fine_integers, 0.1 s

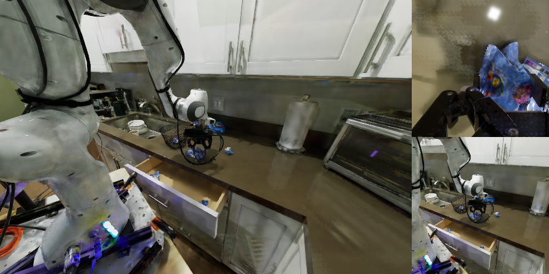R 469 48 32, 0 0 -100, -64 77 0, 61. Camera 50 -421 448, 63 63 -45, 71 -70 1
46927,4850,3170,10591,-29549,-53,6064

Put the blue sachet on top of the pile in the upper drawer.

45951,5034,5597,10447,-29608,-59,1996
